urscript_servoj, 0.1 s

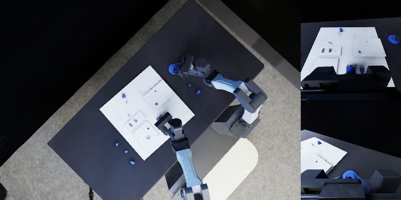R joints -4 113 52 34 -26 -13, 487 -220 38, 83 38 -40, 41 -91 1, 50. L joints -36 95 52 -6 -21 -22, 342 60 52, 71 -6 -70, -10 -99 -2, 29. Camera 402 99 1428, 5 -6 -100, -75 -66 0
servoj([-0.0750, 1.9713, 0.9160, 0.5941, -0.4547, -0.2202]) # right
rq_move(83) # right
servoj([-0.6241, 1.6624, 0.9040, -0.0989, -0.3705, -0.3764]) # left
rq_move(155) # left

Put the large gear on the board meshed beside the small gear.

servoj([-0.0664, 2.0071, 0.9311, 0.5948, -0.4396, -0.2116]) # right
rq_move(84) # right
servoj([-0.6372, 1.6574, 0.8938, -0.0985, -0.3837, -0.3931]) # left
rq_move(191) # left
